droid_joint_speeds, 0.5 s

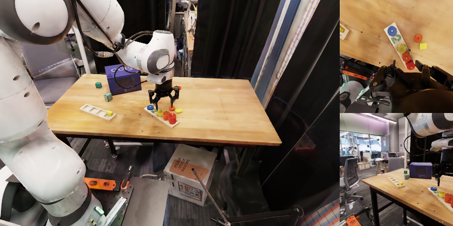R joints -23 1 1 -133 1 134 128, 471 -193 89, 1 2 -100, 48 -88 -1, 65. Camera -203 -360 603, 77 16 -62, 20 -98 0

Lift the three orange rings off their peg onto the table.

[-0.01, 0.04, 0.00, 0.04, -0.02, 0.00, 0.09, 0.20]
